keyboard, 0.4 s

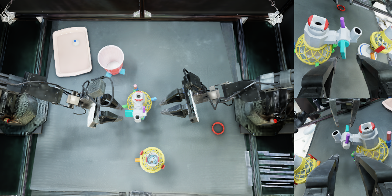R 61 778 184, -94 29 -17, -6 35 93, 24. L -85 802 169, 88 44 -15, 4 -39 -92, 29. Camera 934, 1 96 27, 100 -1 0

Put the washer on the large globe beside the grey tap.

L> a11 r5 w2
